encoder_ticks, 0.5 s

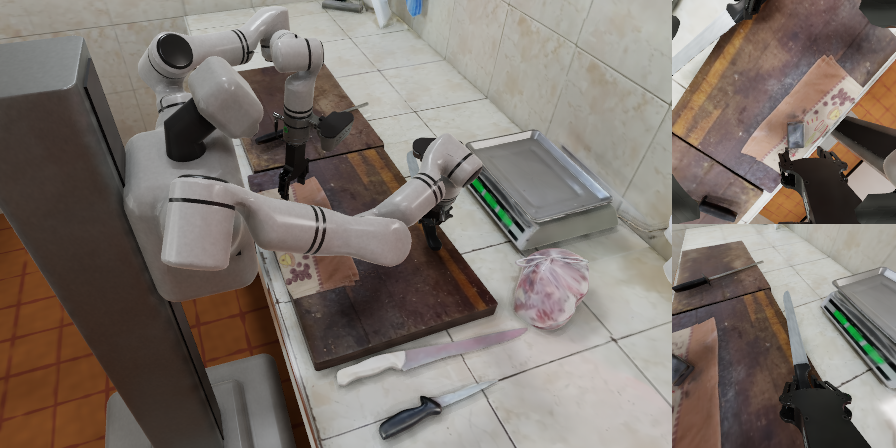R joints 70 108 -84 -44 -126 -77 136, 482 8 98, 19 46 -87, 93 -38 0, 32. L joints -67 -79 119 115 87 110 -221, 205 162 148, -8 10 -99, -77 -64 0, 62. Camera 14 -704 867, 23 69 -69, 95 -32 0
2843,3277,1094,1552,610,1169,3601,32,1285,1147,3400,3358,3037,3305,-464,62

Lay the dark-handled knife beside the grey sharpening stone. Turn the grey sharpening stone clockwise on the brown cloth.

2711,3269,1079,1375,715,1016,3399,14,1285,1147,3400,3358,3037,3305,-464,62
